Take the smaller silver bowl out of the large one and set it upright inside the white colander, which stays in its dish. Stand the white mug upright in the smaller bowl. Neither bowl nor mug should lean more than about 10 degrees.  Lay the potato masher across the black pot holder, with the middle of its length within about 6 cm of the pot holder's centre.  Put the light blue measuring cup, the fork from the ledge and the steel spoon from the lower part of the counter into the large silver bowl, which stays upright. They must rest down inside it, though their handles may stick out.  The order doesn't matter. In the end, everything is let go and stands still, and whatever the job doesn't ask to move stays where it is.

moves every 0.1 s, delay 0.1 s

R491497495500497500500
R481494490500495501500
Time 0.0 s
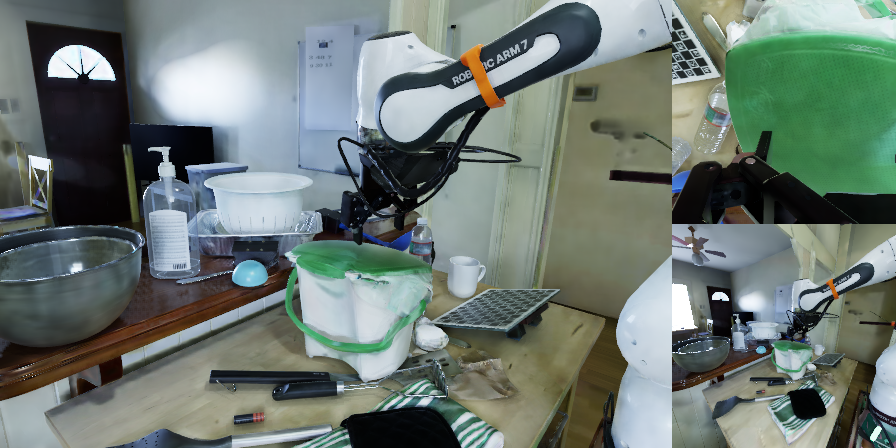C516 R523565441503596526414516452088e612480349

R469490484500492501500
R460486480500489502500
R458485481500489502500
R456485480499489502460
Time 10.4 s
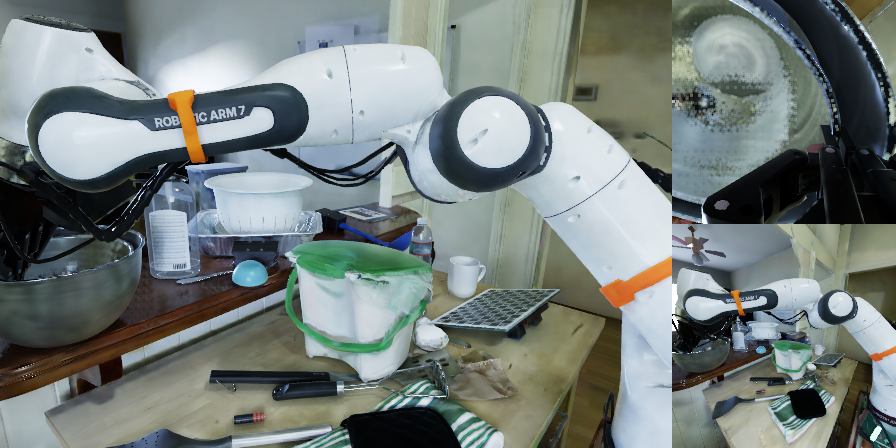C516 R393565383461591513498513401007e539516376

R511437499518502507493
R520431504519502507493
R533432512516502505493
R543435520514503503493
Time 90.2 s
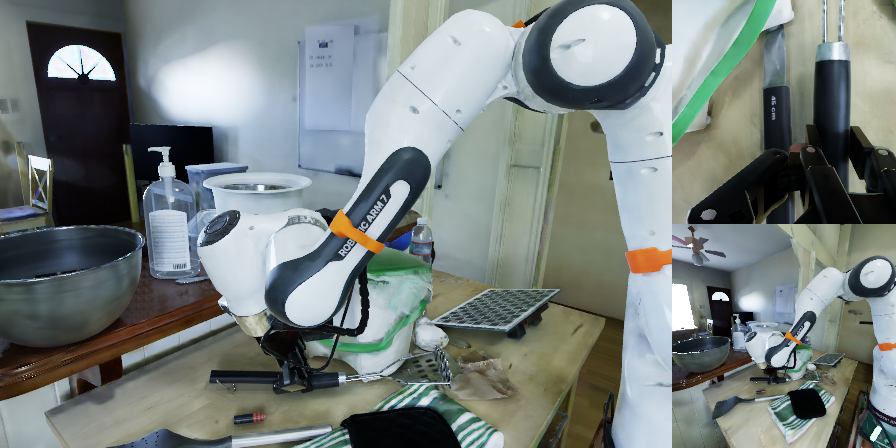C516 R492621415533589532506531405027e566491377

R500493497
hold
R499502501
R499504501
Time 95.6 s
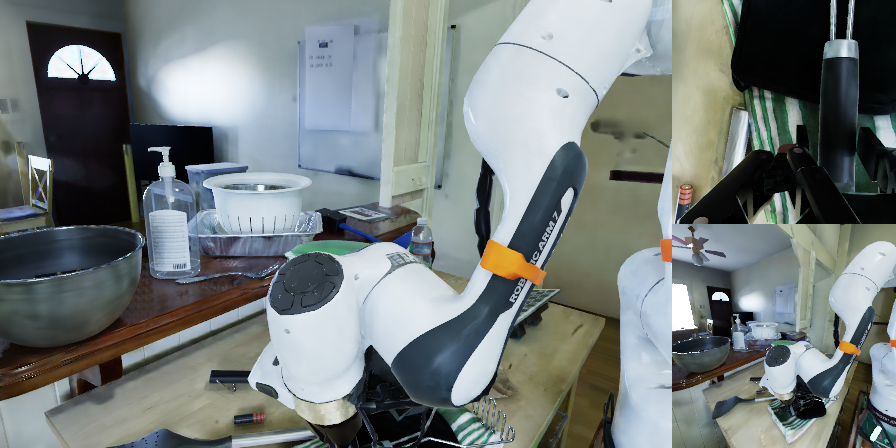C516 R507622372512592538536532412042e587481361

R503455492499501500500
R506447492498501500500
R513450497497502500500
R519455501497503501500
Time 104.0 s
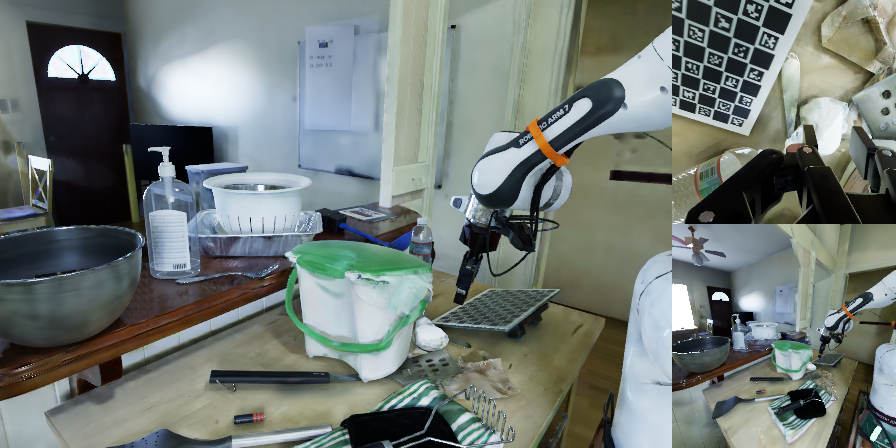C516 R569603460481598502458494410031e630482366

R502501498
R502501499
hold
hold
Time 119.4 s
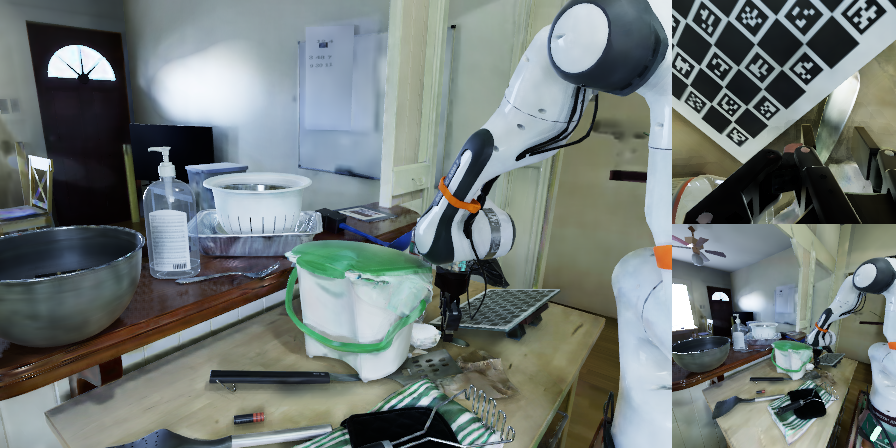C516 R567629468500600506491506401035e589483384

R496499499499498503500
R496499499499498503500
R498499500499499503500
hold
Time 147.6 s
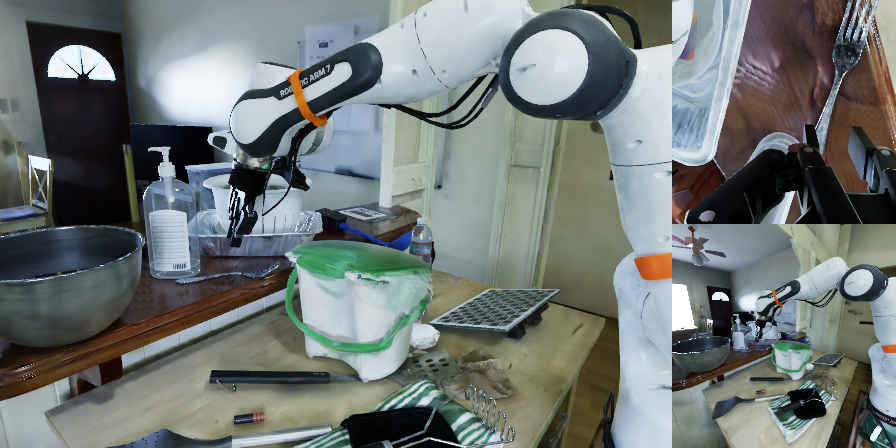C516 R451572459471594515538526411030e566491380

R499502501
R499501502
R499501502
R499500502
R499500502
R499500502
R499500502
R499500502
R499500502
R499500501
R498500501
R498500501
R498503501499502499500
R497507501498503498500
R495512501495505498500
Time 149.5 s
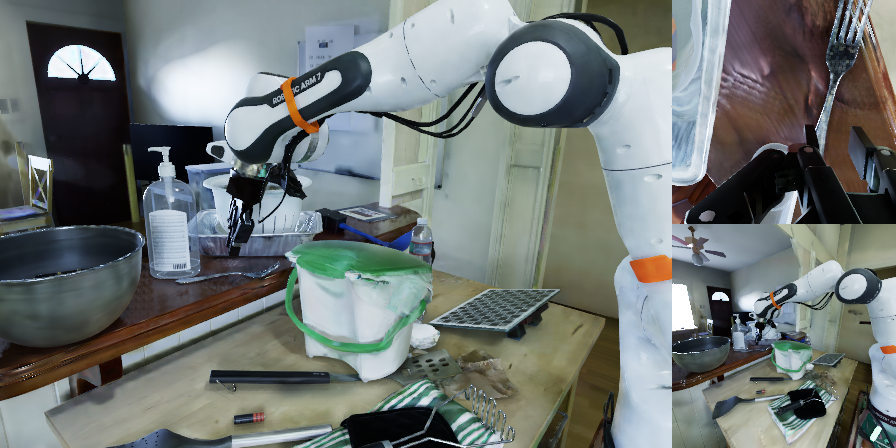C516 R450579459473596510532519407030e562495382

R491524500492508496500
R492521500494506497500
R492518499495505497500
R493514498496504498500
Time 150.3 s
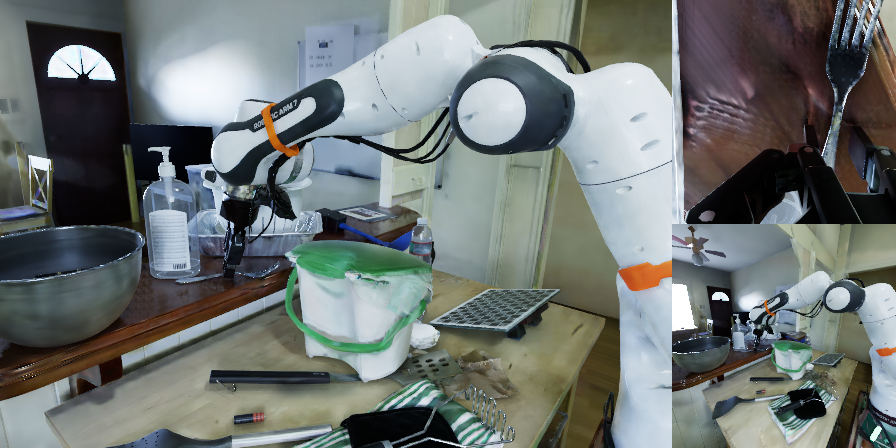C516 R447591460477597506527512404030e555501384

R497505498498502499500
R496504498
R497505498
R497505498498502499486
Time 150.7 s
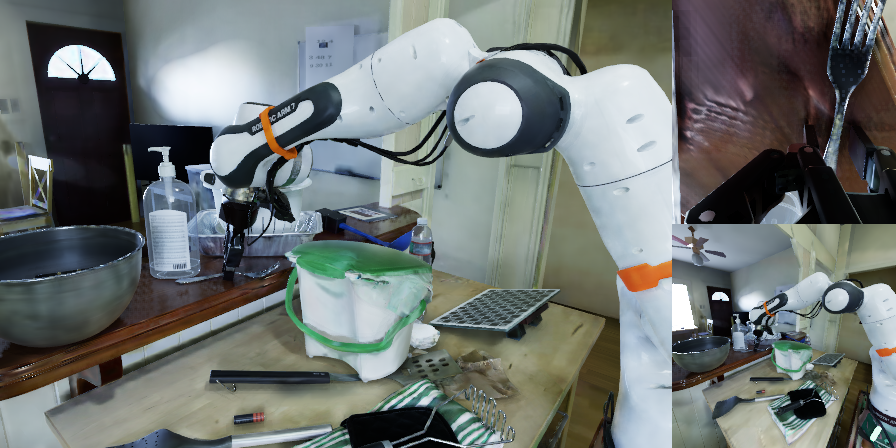C516 R447591460477597506526512404030e554501385

R498506497498502499486
R498506497498502499473
R499506498498502499483
R499506498498502499484
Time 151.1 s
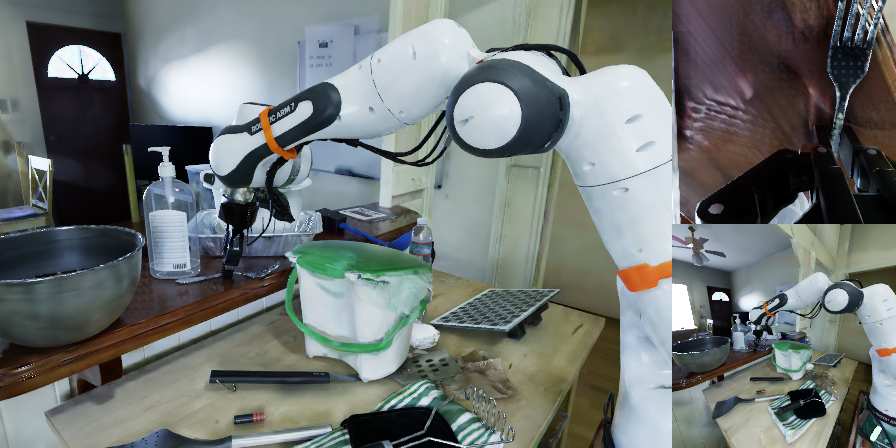C516 R447591460477597506526512404009e554501385

R499505498499502499491
R499505498499501499491
R500505498499501499491
R500505498
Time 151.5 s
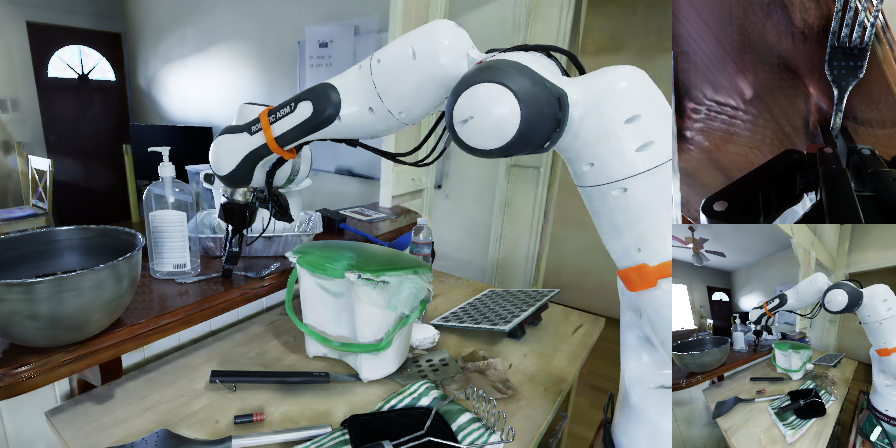C516 R446591460477597506525512404009e554502385

R501505498
R501505498
R501505498
R501500497
R501494497
R499484496
R498474494500500500491
R495458491500500503491
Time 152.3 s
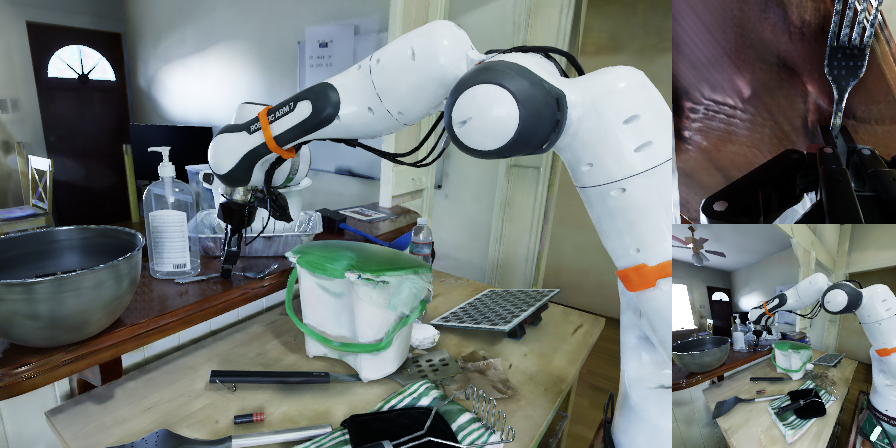C516 R446591459477597504524510404009e554502385

R493446489501500504491
R493443486501500505491
R495445484500500505491
R500460487
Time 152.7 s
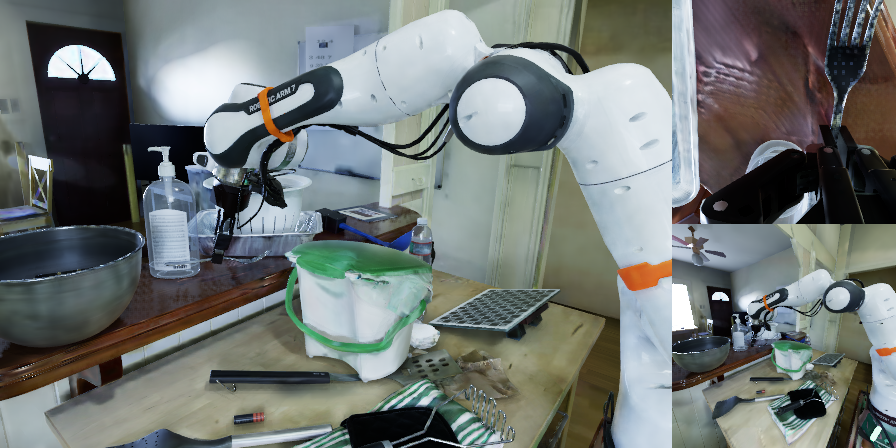C516 R441579457472596505523512403009e556500384

R504474491
R506484494
R506489495
R506490496
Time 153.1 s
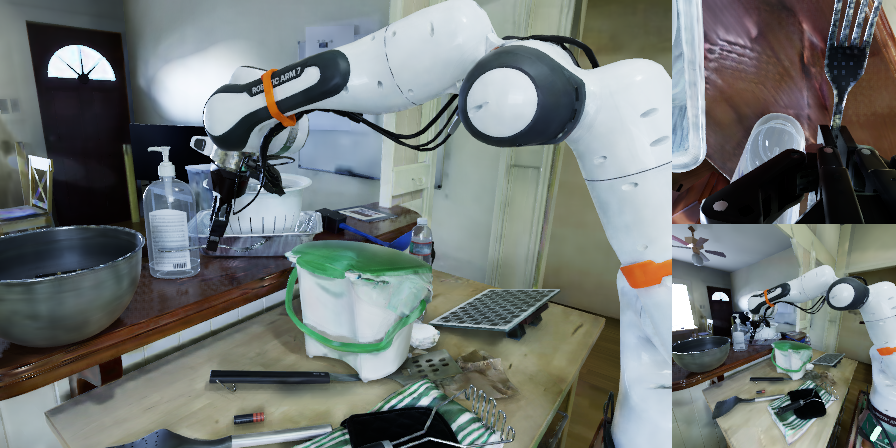C516 R441575456471596504523511403009e557498384

R506492496
R506495498
R506499499
R505502500
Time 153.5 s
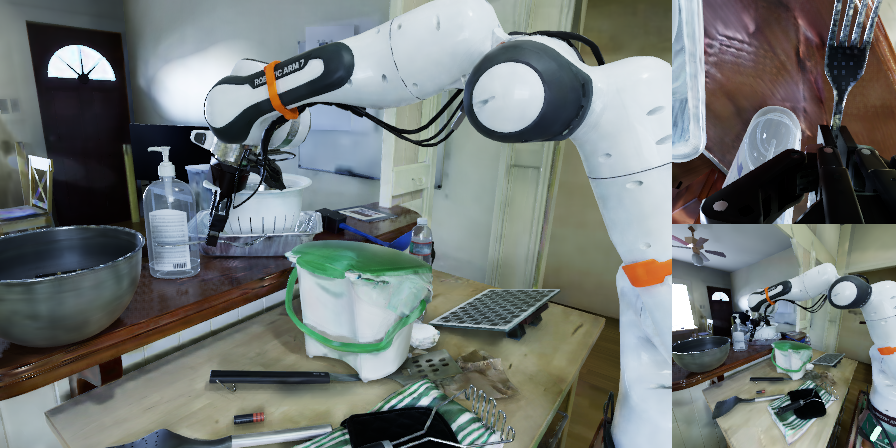C516 R442572455470595504523511403009e558497383

R503503501
R501502501
hold
R498499501
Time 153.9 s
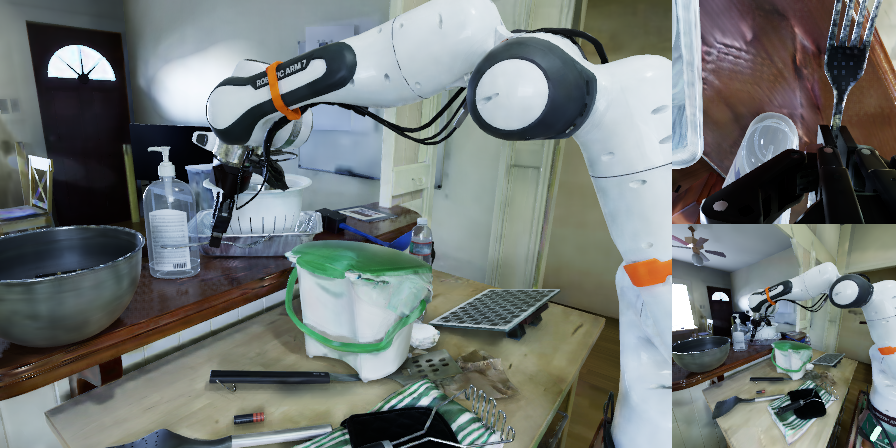C516 R443573455472596504524511403009e559497383

R498499501
R498499501
R498499502
R498500502
R498500502
R498500501
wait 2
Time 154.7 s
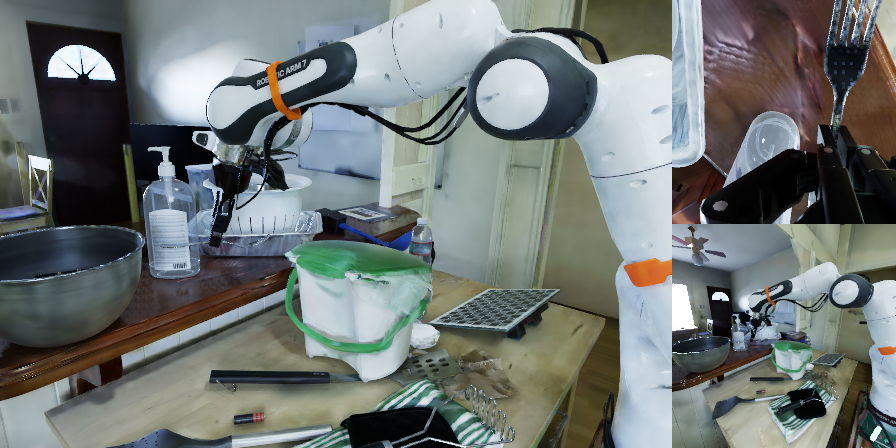C516 R442572455471596505523512404009e559497382

hold
R494492496501499501491
R489484492501499502491
R480470484501498505491
R472457478501497507491
R464449471501496508491
R459446466500495509491
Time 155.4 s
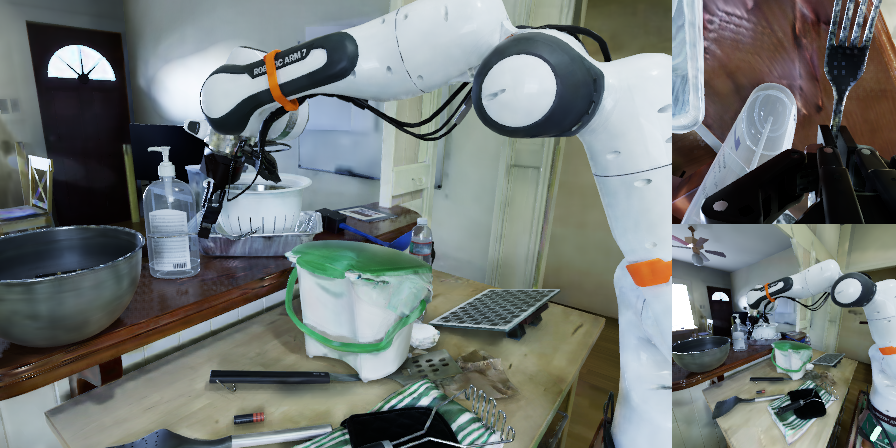C516 R436563450465594506525515404009e559496381

R460455465500495508491
R462465466499495506491
R465473468499495505491
R474484479499497502491
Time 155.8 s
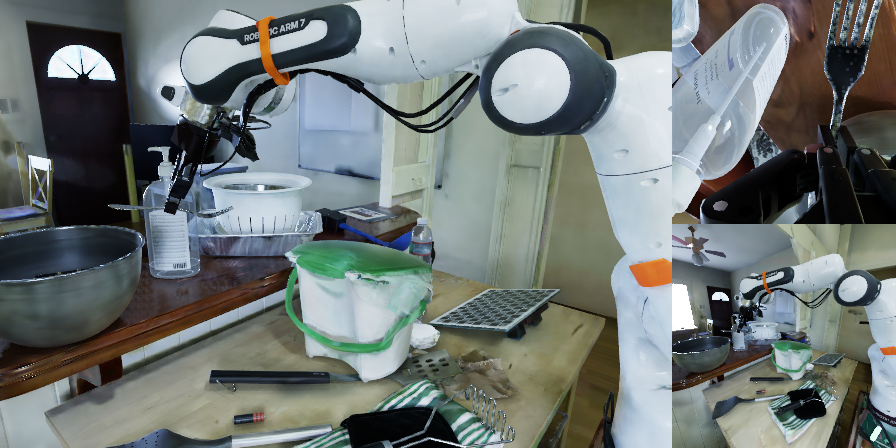C516 R425550439457590506528519406009e559496378

R472489479499497502491
R469493477499496502491
R463493472500495502491
R470496478499496501491
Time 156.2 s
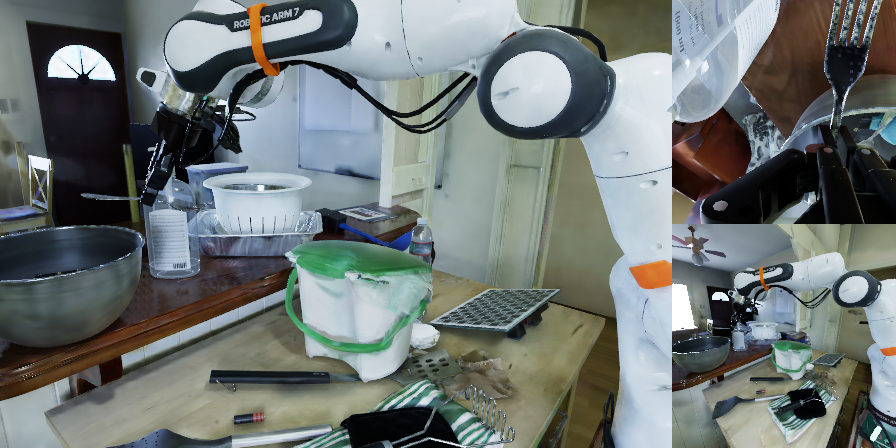C516 R418546432454589505530521407009e557497377

R468499476500496501491
R466501475500496501491
R462502470500495501491
R469503477500496501491
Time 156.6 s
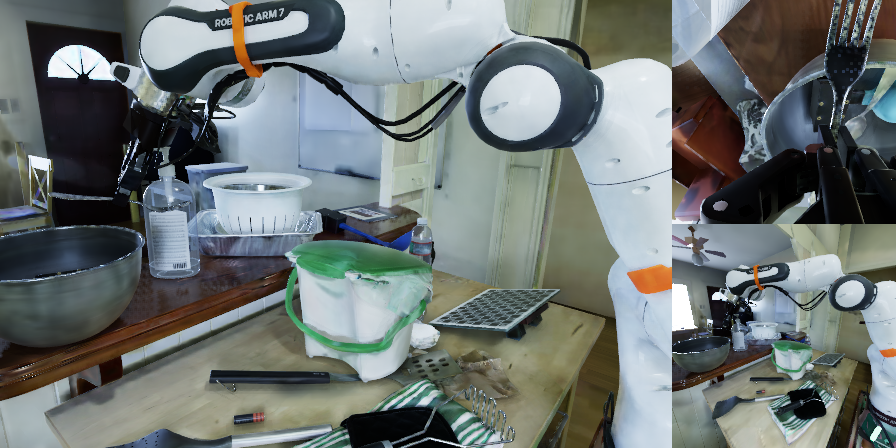C516 R410545424452587504533523408009e553500376

R469508477500496500491
R468512476500496500491
R465515473500496500491
R465523472500496500491
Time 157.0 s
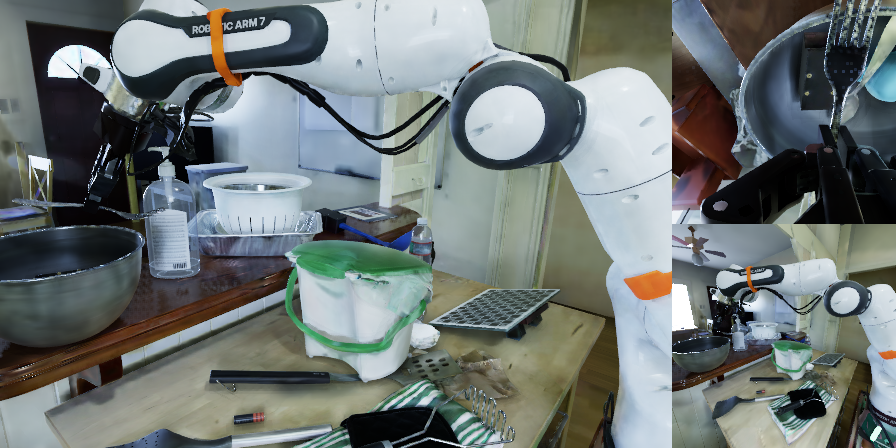C516 R402547416450587503536524410009e548505375

R466530473500495500491e474533504
R472529480500496499491e478529505
R477535488
R481539495499498499491
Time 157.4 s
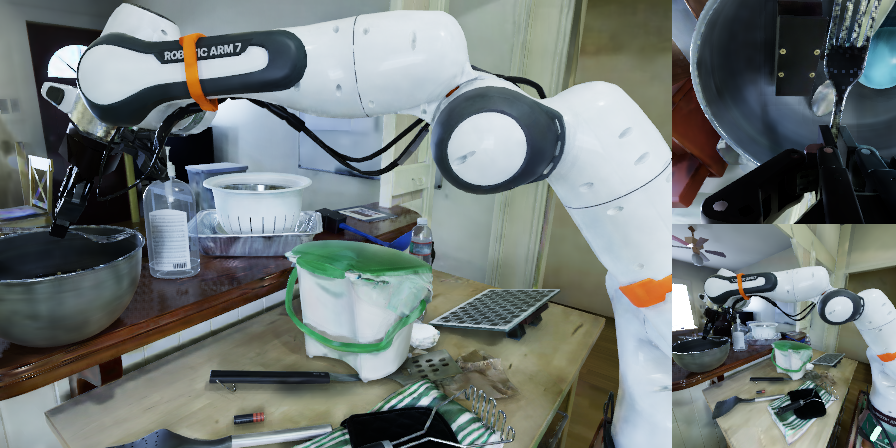C516 R395556407451587501541523412009e542511374

R486535500
R489536502499499498491
R492535504499499498491
R493533504499499498491
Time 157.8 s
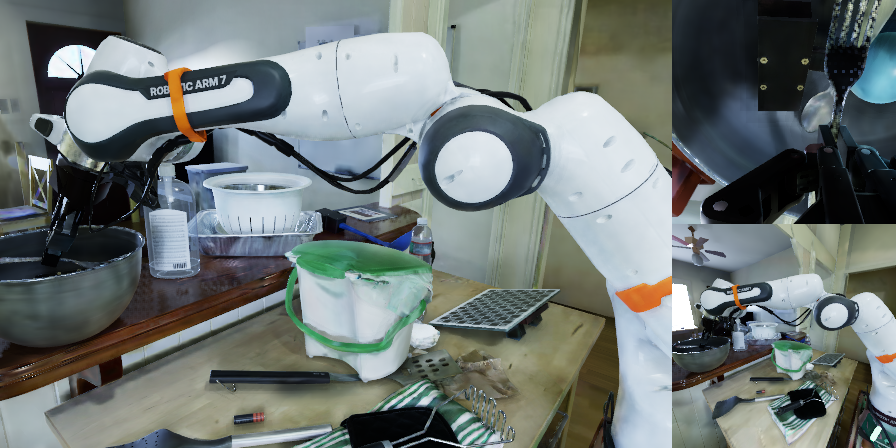C516 R393566405454589500541522412009e540515374

R494531504
R494527504499499499491
R496524504
R497519504
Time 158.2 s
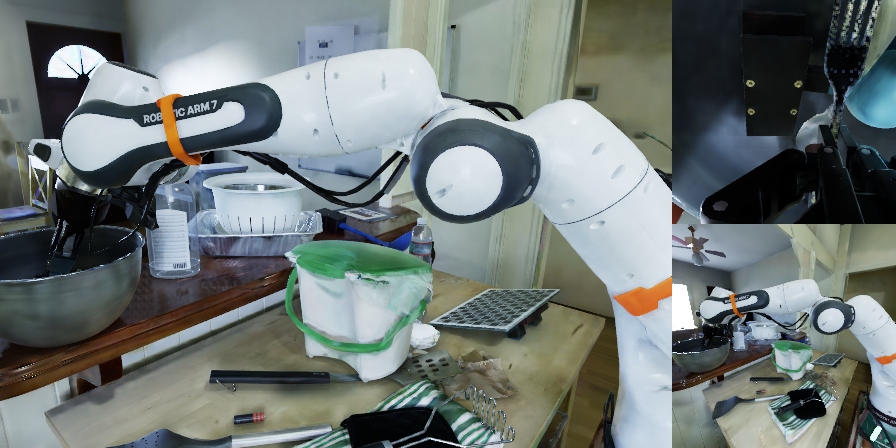C516 R392574406455589500542521412009e538518374

R497516503
R498511503
R499508502
R500507502499499500514
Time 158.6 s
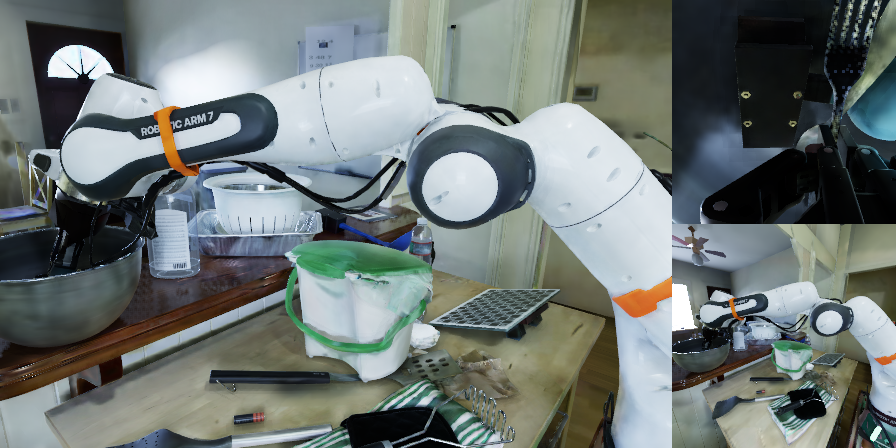C516 R392576406455589501541522412009e537519374

R500507502499499500512
R500507502499499500512
R500507502
R500506502
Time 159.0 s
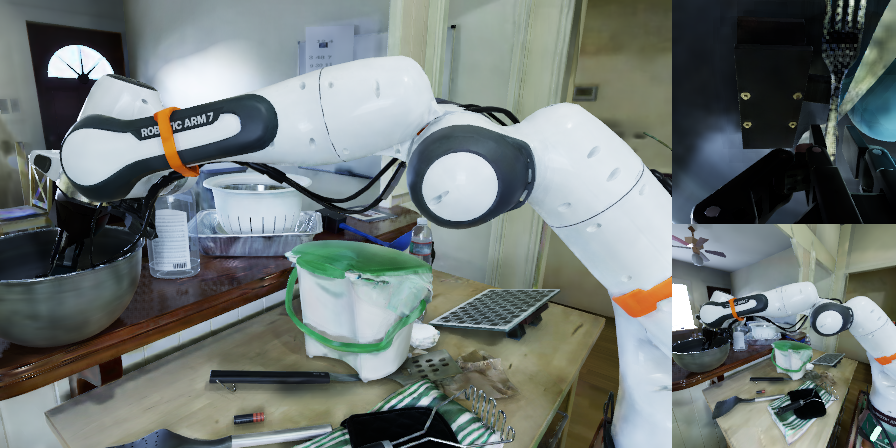C516 R392577406455589500541521411021e537519375

R499504502
R499502501
hold
hold
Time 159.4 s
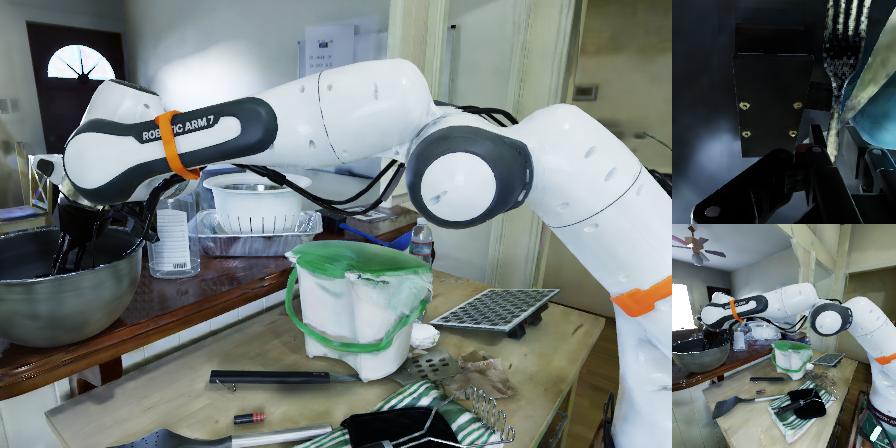C516 R392578407455589500542521411021e537519375

hold
hold
R501493500
R503488500
R507478500
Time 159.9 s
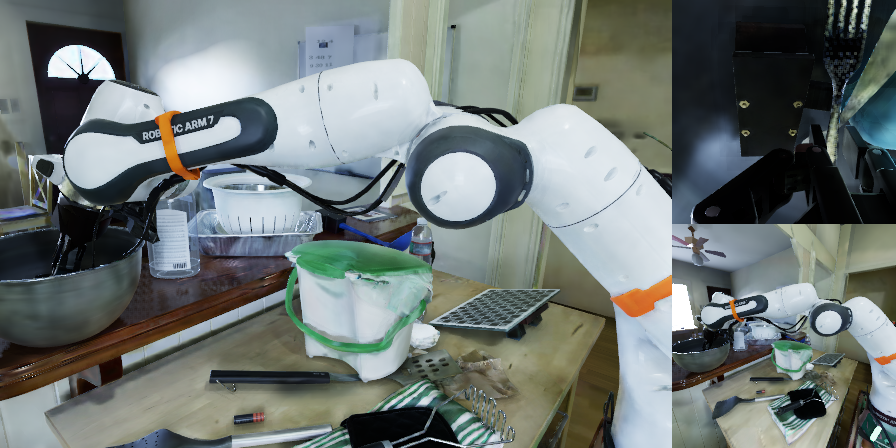C516 R392578407455589500542521412021e537519375

R512468501
R521457503
R530451504499500498500
R537457506498500496500
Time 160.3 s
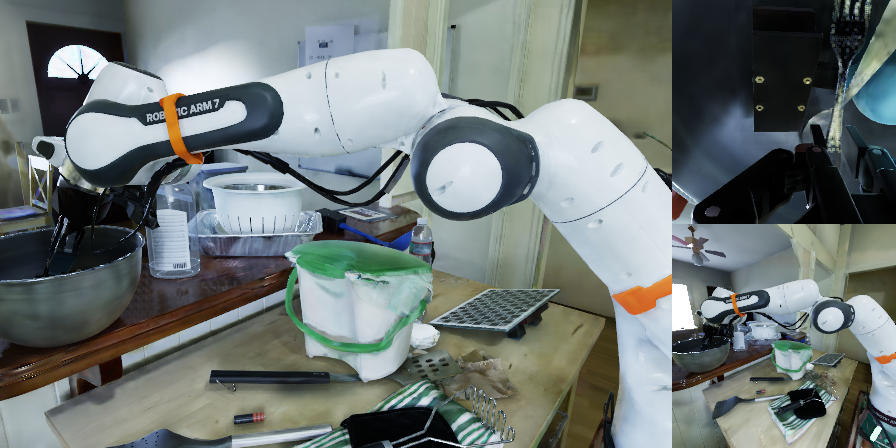C516 R392568407452588500541523412021e540515375

R540465507498500496500
R534481505499500496500
R527493502499500496500
R520502499499500496500
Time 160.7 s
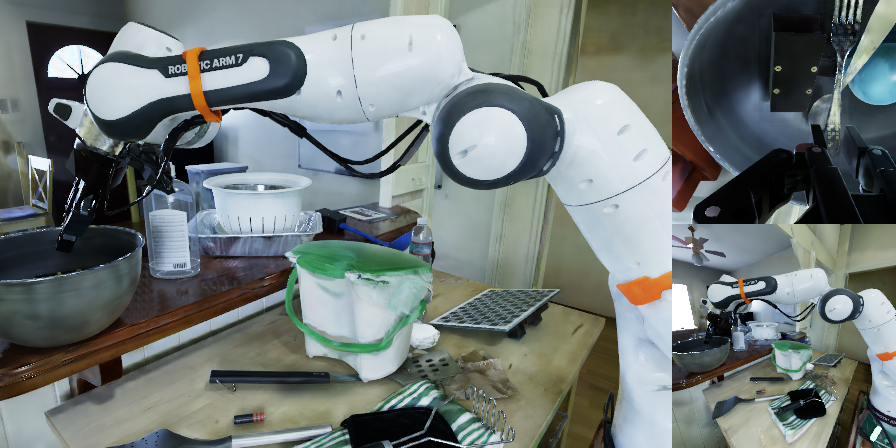C516 R399558409452588499542522412021e544509375

R516505498499500496500
R513504498499500496500
R512502498499500497500
R511499498
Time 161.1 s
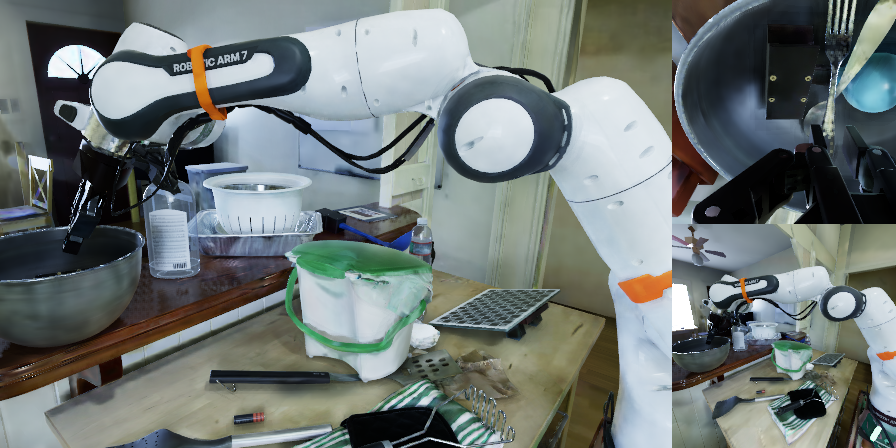C516 R400560409454589499542520412021e546507375

R508498499
R506498499
R502499499
hold
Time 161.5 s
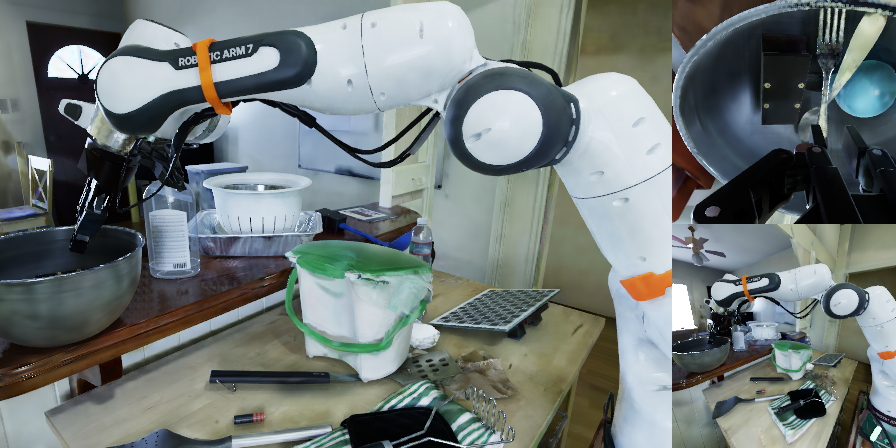C516 R403559409455589498542519412021e547506375

R498502499
R498502500
R497501500
R497500501
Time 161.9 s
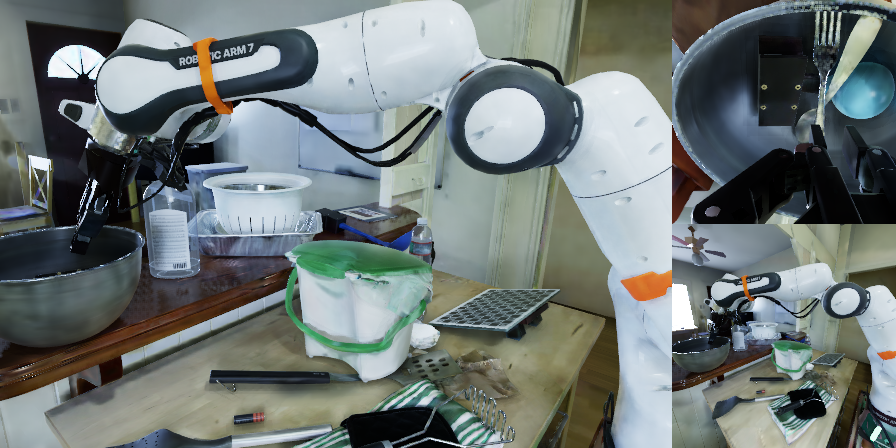C516 R403559409456590498543519412021e547505375

R497499501
R497499501
R497499500
R497499500
R497499500
R497499500
R497499500
R497499500
R497499500
R497500500
R497500500
R497501501
R498501501
R498501501
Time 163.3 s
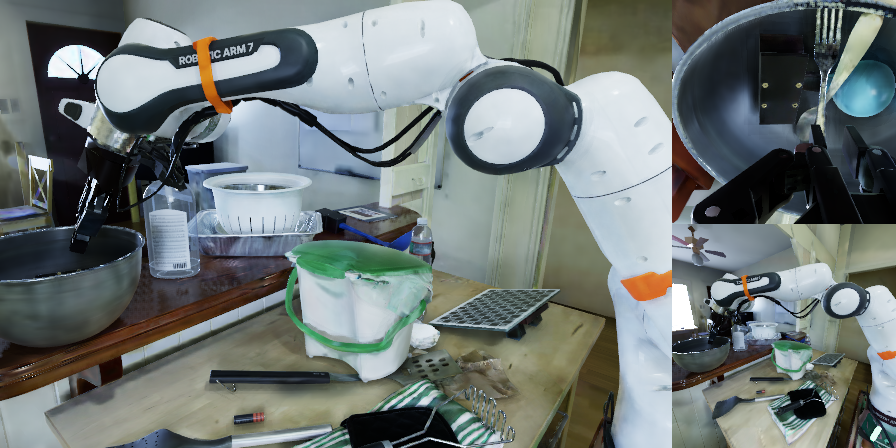C516 R403559409455589498542519412021e547506375

hold
hold
hold
hold
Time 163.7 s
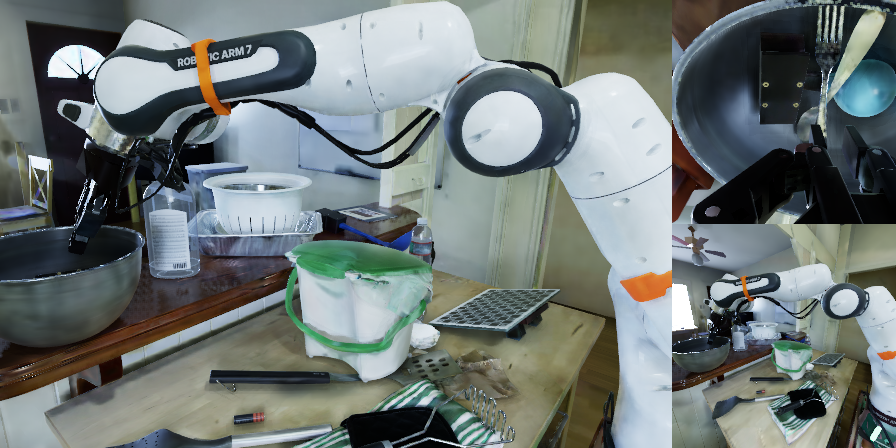C516 R402559409455589498542519412021e547506375

hold
R511496505
R521493510
R534488515498500499500
R546485517
R553484515497500499500
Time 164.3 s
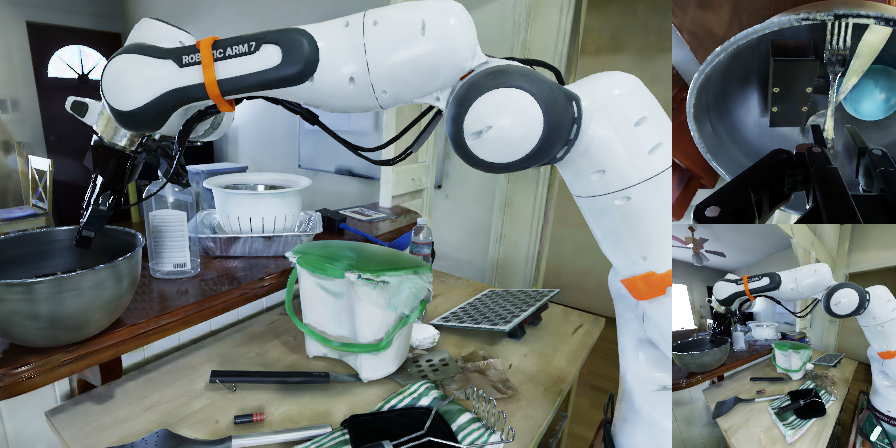C516 R405557414454589499541520411021e549503375

R558485513496500498500
R561486511496500498500
R562488510496499498500
R552493504497499498500
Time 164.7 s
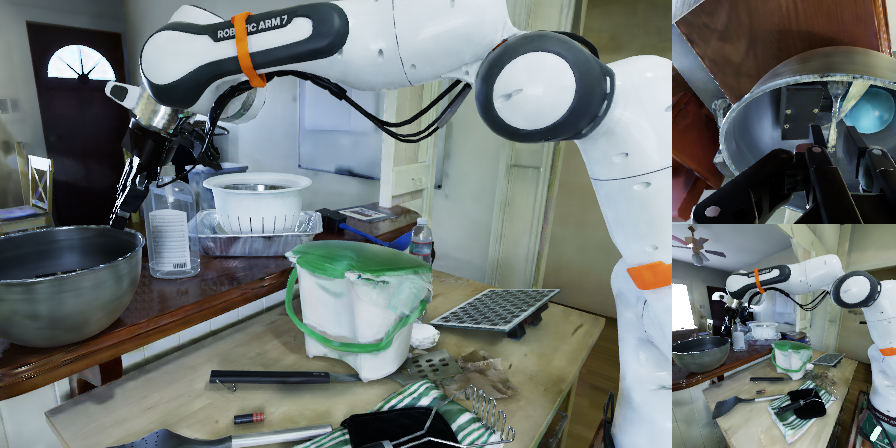C516 R417551421454589498540518410021e558496376

R553495503497499498479
R554496504496499498479
R558495506496499498482
R549497504497499499492
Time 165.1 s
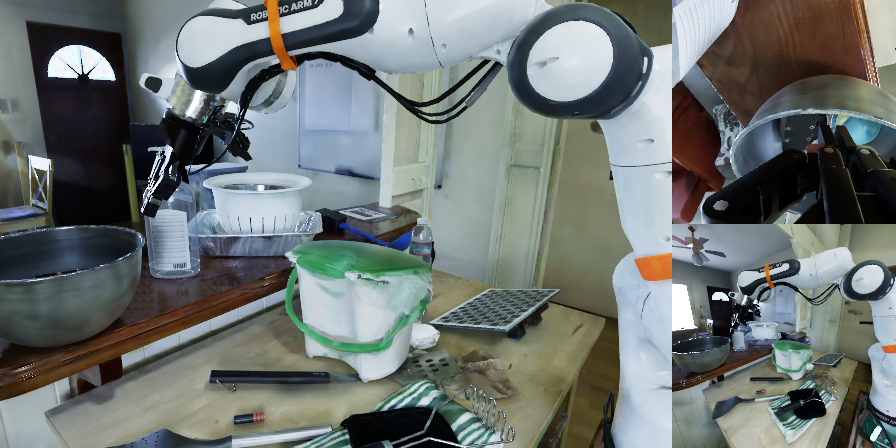C516 R428549425454589496540516410000e566491376

R552496504497499498500
R554497504496498498500
R558497506496498498500
R549498502496498498500
